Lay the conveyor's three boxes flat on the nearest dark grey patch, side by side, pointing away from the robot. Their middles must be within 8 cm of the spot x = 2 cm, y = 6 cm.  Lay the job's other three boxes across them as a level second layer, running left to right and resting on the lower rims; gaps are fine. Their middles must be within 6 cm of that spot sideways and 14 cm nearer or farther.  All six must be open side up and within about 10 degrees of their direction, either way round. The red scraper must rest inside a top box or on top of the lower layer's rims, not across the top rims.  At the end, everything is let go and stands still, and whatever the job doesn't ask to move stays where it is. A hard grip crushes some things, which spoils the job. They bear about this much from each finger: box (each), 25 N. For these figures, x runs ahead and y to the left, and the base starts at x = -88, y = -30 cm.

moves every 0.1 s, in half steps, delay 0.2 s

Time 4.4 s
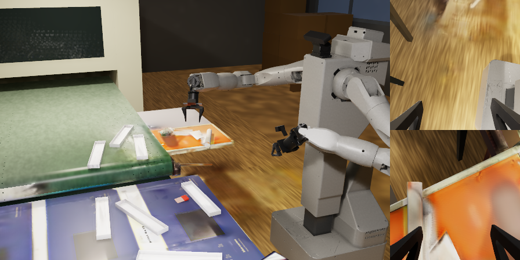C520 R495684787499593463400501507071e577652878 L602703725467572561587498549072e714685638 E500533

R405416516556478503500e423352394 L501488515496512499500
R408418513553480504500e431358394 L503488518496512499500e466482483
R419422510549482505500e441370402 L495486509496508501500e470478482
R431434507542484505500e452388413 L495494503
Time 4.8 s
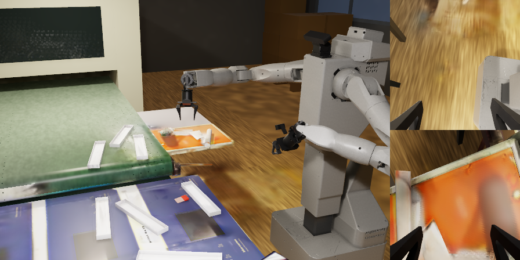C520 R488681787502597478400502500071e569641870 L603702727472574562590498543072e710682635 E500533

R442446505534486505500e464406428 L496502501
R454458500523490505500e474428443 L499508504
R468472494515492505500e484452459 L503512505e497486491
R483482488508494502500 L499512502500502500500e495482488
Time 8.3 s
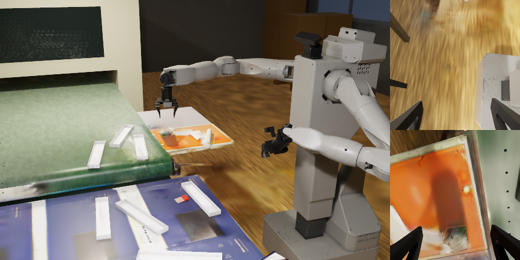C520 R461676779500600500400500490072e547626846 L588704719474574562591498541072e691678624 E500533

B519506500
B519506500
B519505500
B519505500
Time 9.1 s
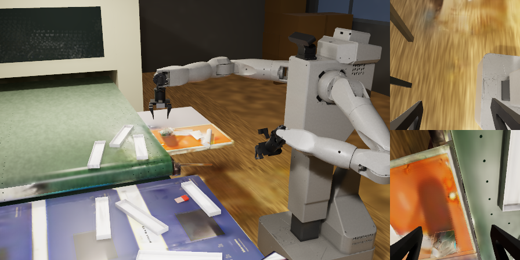C520 R453676774500600500400500490072e538626841 L580704714474574562591498541072e683678618 E500533

B519506500
B519506500
B519505500
B519505500
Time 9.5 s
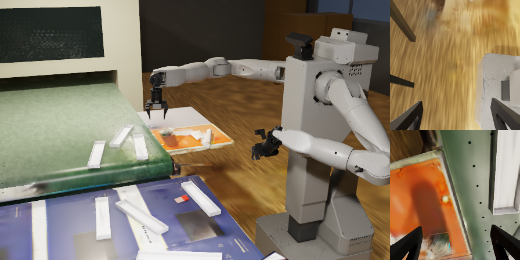C520 R449676771500600500400500490072e534626838 L576704711474574562591498541072e679678616 E500533

B519505500
B519505500
B519505500
B519505500
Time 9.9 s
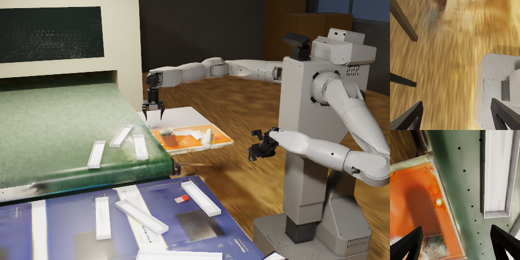C520 R445676769500600500400500490072e530626836 L571704708474574562591498541072e674678613 E500533

B519506500
B519506500
B519506500
B519505500
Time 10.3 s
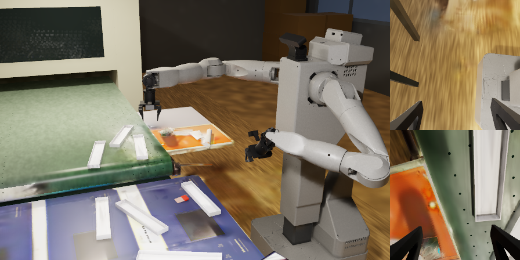C520 R440676766500600500400500490072e526626833 L567704706474574562591498541072e670678611 E500533

B520505500
B520505500
B520505500
B519506500
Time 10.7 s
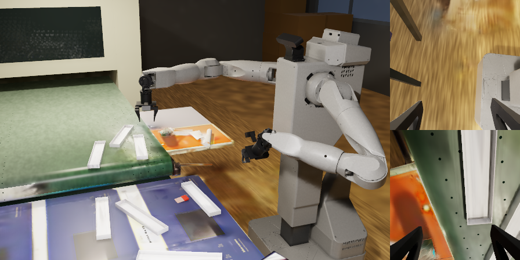C520 R436676763500600500400500490072e521626830 L563704703474574562591498541072e666678608 E500533

B519506500
B519506500
B519505500
B519505500
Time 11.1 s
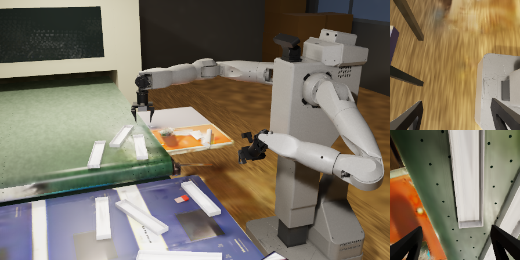C520 R432676761500600500400500490072e517626828 L559704701474574561591498541072e662678605 E500533

B519505500
B519505500
B519505500
B519505500
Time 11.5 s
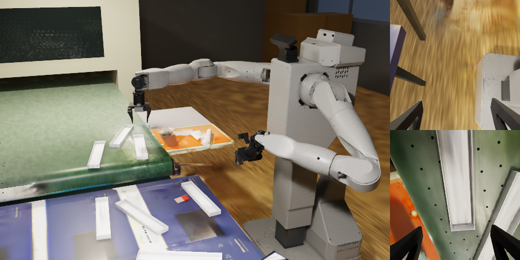C520 R428676758500600500400500490072e513626825 L554704698474574561591498541072e658678603 E500533

B519506500
B519506500
B520506500
B520505500
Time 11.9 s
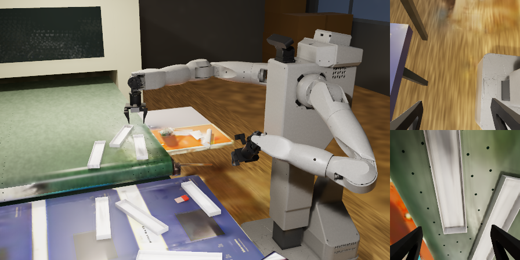C520 R423676756500600500400500490072e509626823 L550704695474574561591498541072e653678600 E500533

B520505500
B519505500
B519505500
B519505500
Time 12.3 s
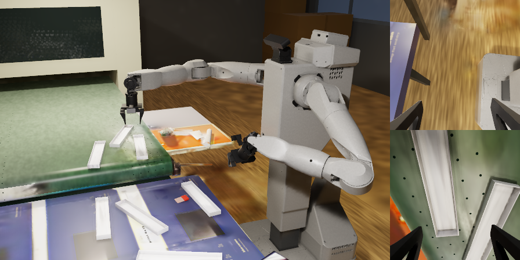C520 R419676753500600500400500490072e504626820 L546704693474574561591498541072e649678597 E500533

B519505500
B519506500
B519506500
B519506500
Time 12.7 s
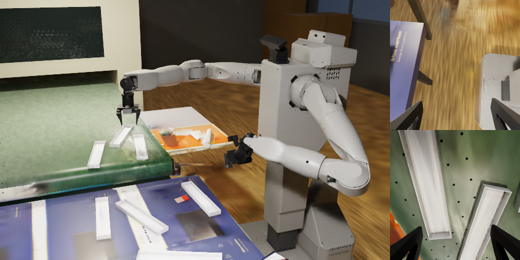C520 R415676750500600500400500490072e500626817 L541704690474574561591498541072e645678595 E500533

B519505500
B519505500
B519505500
B519505500
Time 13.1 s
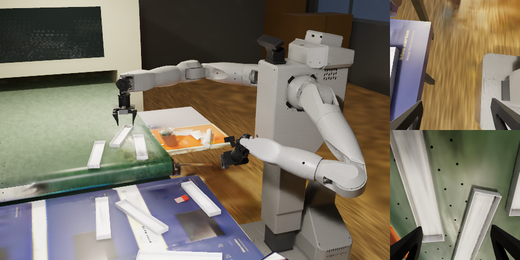C520 R411676748500600500400500490072e496626815 L537704687474574561591498541072e641678592 E500533

B520506500
B520506500
B520506500
B519505500
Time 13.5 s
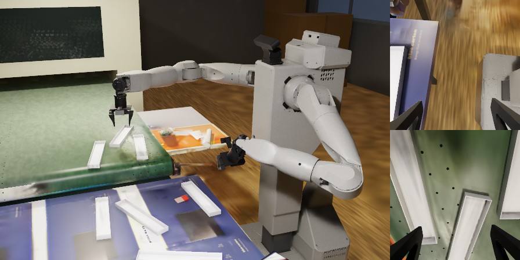C520 R406676745500600500400500490072e492626812 L533704685474574561591498541072e636678589 E500533

B519505500
B519505500
B519505500
B519506500
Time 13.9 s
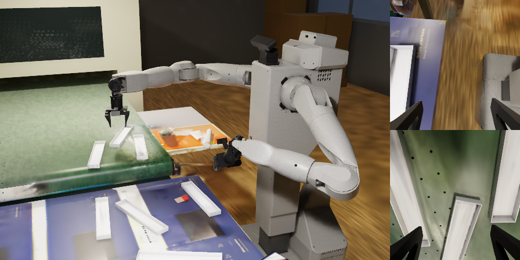C520 R402676742500600500400500490072e487626809 L529704682474574561591498541072e632678587 E500533

B519506500
B519506500
B519505500
B520505500
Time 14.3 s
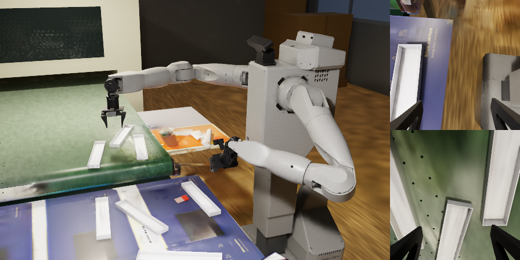C520 R398676740500600500400500490072e483626807 L525704680474574561591498541072e628678584 E500533

B520505500
B520505500
B519505500
B519505500
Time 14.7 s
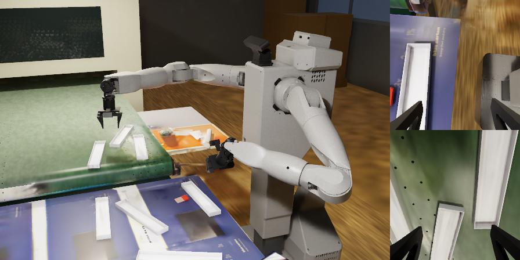C520 R393676737500600500400500490072e479626804 L520704677474574561591498541072e623678582 E500533

B519505500
B519506500
B519506500
B519506500
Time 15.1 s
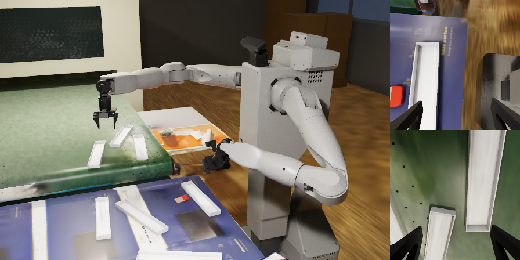C520 R389676735500600500400500490072e475626802 L516704674474574561591498541072e619678579 E500533

B519505500
B519505500
B519505500
B519505500
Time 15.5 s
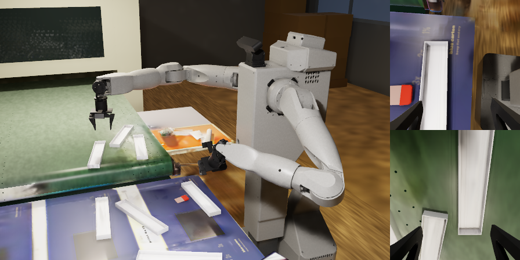C520 R385676732500600500400500490072e470626799 L512704672474574561591498541072e615678576 E500533

B520506500
B520506500
B520506500
B515504500
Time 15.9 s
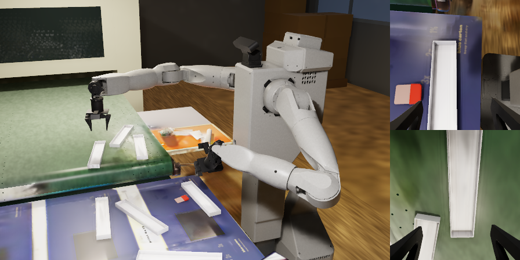C520 R381676729500600500400500490072e466626796 L507704669474574561591498541072e611678574 E500533

B510503500
B505502500
hold
hold
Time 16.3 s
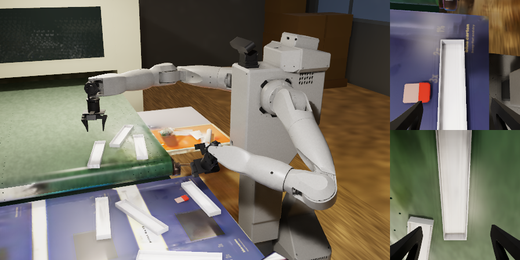C520 R378676727500600500400500490072e463626795 L504704667474574561591498541072e608678572 E500533

hold
R502518494 L500518494
R504536489 L502536488
R509556480 L502556480
R512570475 L509570478
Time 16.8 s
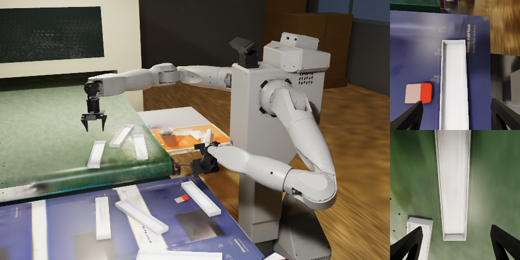C520 R377677727499600500400499490072e463627794 L503705666472574562591500541072e609678572 E500533

R512572475 L509570478
R512568476 L506566481498498499500
R507562483 L504562487
R506556489 L505558491e510500503
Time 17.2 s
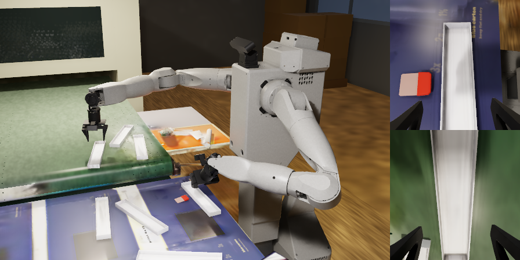C520 R379690722500600501401500490072e463633792 L504717662472574561591500541072e612678572 E500533

R504550495 L504548495e505504504
R503544497 L503540497
R503534499 L501532498
R501528498 L501528503
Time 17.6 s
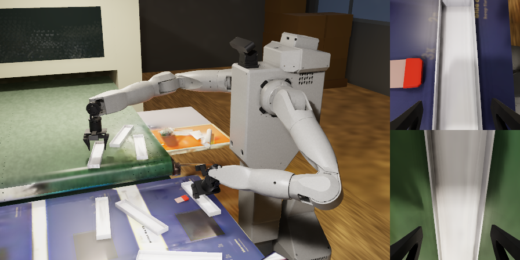C520 R380700721500600501400500490072e463638790 L505727661473575560591500541072e614678573 E500533

R501520498 L503520505
R501514498 L503516503
R501506496500498500479 L502508501503498499479
R501502498500498500479 L502506501501498498479
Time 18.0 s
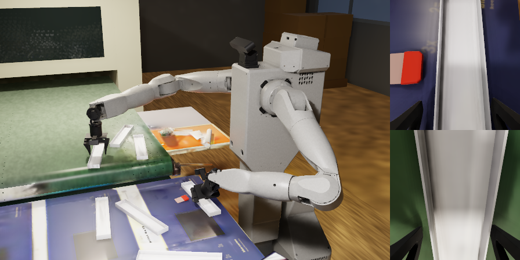C520 R380705721501600501400501490072e463640790 L504731660473575561591500541072e614679574 E500533

R501500498500500500489 L501504503500500500488
hold
hold
hold
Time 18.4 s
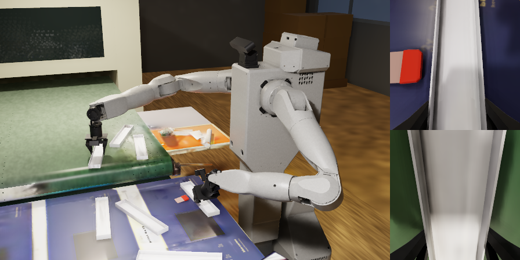C520 R380705721500600501401501490054e463640790 L505732660472575560591500542054e614680574 E500533

R501488498500500500507 L502490501501500498507
R500476500 L501478503
R500462500 L500464500
R497452501 L502454501
R496464499 L497466497
R495484503 L497484495
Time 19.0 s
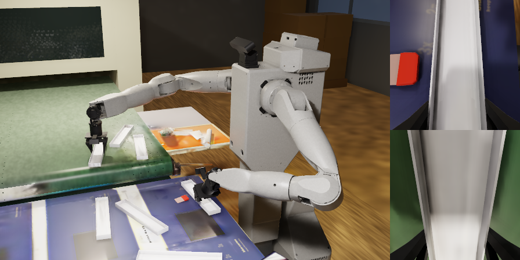C520 R380700720501600501401501489055e463638790 L505728661473575561591498542054e614679573 E500533

R499496504 L501496498
R501502504
R500502506
R501502504
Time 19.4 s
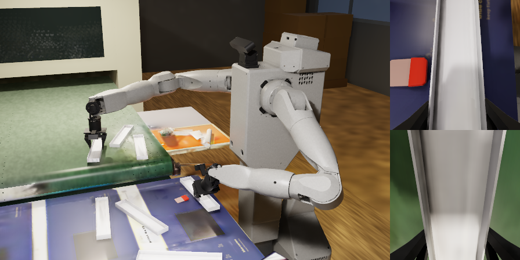C520 R379697720500600500401500489055e463636790 L504725661472575561591499542054e614678573 E500533

hold
hold
hold
hold
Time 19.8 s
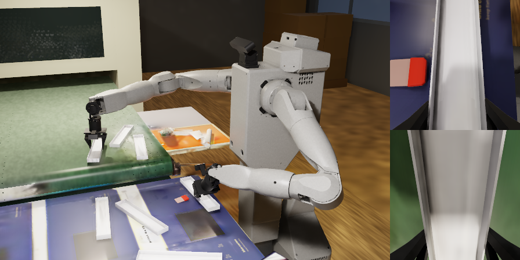C520 R380697720500600500401500490055e463636790 L505725661473575561591499542054e614677572 E500533

R504480495 L500478500
R508460494500496500500 L500458500
R529466476500488500500 L497448482
R542472459499480502500 L491448462
R556484451499476502500 L493454449
R558494449499476502500 L492468441499498502500
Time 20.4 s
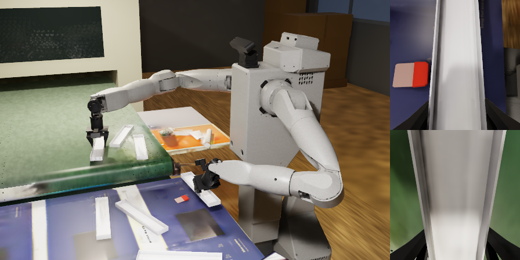C520 R385693717500600501401501484055e463634791 L505717658474574561591498542054e614673570 E500533

R558498451500476500500 L492482432
R556500455500476500500 L494492427
R554502454500476500500 L498498426
R558502451498476499500 L496498425498498499500
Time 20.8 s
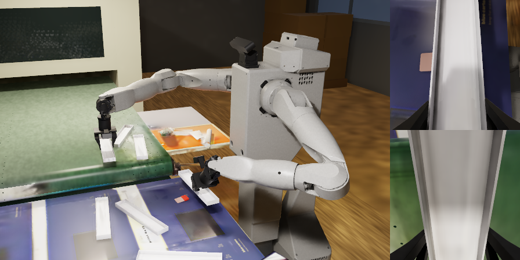C520 R396692707500600501405500468055e463633792 L503711646472574561591499542054e616663565 E500533

R558502449498476499500 L495498425
R558500449500476500500 L495498425
R561502448500476500500 L495498425
R561502446499474502500 L493498424498496499500
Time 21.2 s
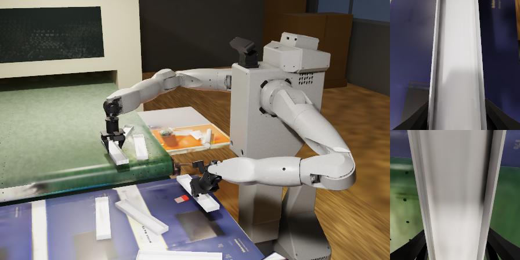C520 R407692699500600501411501454055e463634792 L502710632472574561590499543054e619653562 E500533

R561500446499474502500 L495496425
R559502447500476500500 L496496427
R559502447500476500500 L494496427
R559502447500476500500 L492496426
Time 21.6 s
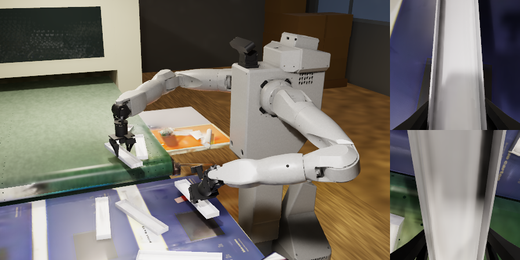C520 R419693689500600501419501441055e462634788 L500709618472575560590499544054e620646560 E500533

R561504446498474499500 L492494426
R559504445498474499500 L490494426499498502500
R559506447500476500500 L490492426
R561508448500476500500 L490492426
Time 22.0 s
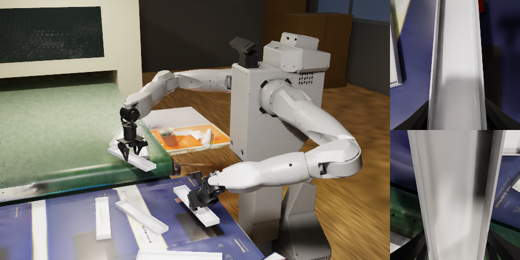C520 R430693680500600501430501429055e461634783 L499709604472575560590498544054e620642560 E500533

R563510447500476500500 L490492426499496502500
R561512446500476500500 L488490427
R561512446497474501500 L490490426e497516503
R561512446498474499500 L488490427e494526505
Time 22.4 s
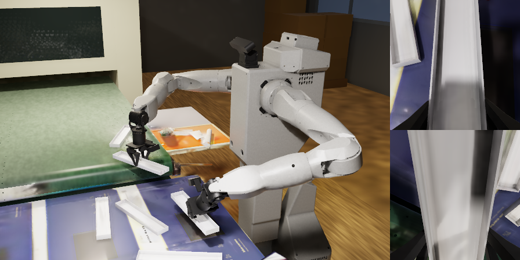C520 R441695671500600502441501419055e460635777 L498708590471575560589498545054e620641559 E500533

R563514449500476500500 L487496429
R561514448500476500500 L498510434
R563514449500476500500 L492502432500498500500
R563516449498476499500 L485492428
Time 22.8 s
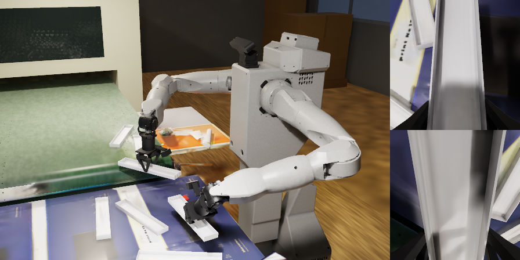C520 R452698661500600501455501411055e460637769 L497706575471575560589498546054e618645560 E500533

R563518447498476499500e505524451 L484488426
R563518449500476500500e506526449 L484490426499496504500
R564524449501476498500 L484492432
R564522449501476498500 L488494431
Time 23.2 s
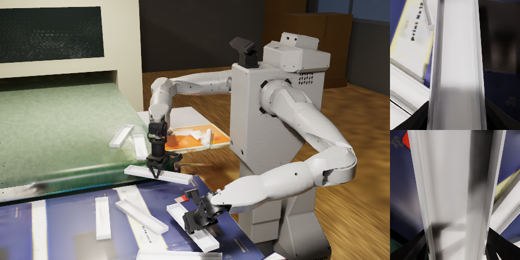C520 R463702652499600501469501405055e460639760 L495704560470575559588499547054e615650561 E500533

R561518448498476499500 L487492429
R559518447498476499500 L486492431
R558520449500476500500 L484492430499498502500
R560522450500478500500 L484492430
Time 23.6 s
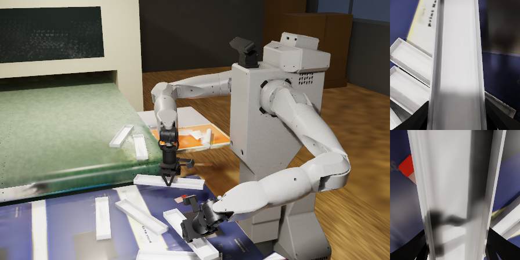C520 R475705643500600501485500401055e462643750 L494703547470575559588499547054e609655561 E500533

R563522449498476499500e518528443 L483492440
R563520449498476499500e520532443 L485492449501498503500
R562522450501478498500 L487494456e463496499
R562520450501478498500 L491498474e480486496
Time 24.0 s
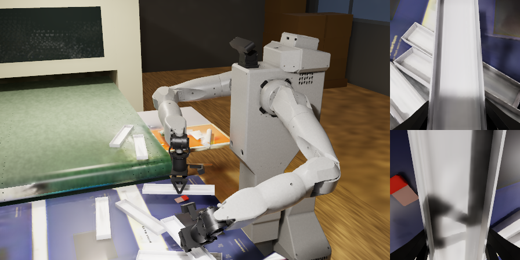C520 R486710634499600500501500400055e465646740 L493702534469575559587499548054e601659562 E500533

R561518448500476500500 L494492487
R561518448500476500500 L494486494
R561522448498478499500e531532443 L499492496
R559526452498478499500e533538450
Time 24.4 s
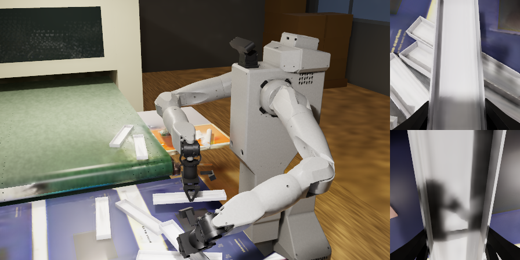C520 R497714625499600501516501401055e469650730 L492703531469575559587498548054e598658562 E500533

R556528461501482498500 Le506484494
R541518471501486498500 Le504480493
R524516476500490500500 L500494494
R514520481498494499500 L497490495
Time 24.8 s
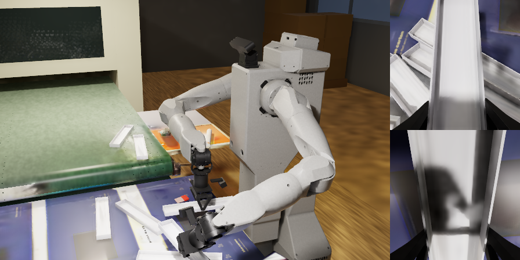C520 R507720618499600501528501404055e474655722 L492704531469574559588497548054e598657561 E500533

R511524487e517536493
R511524493500496500500e518540495 L503508503
R516526497 L501506503
R513516494501496498500 Le504484495
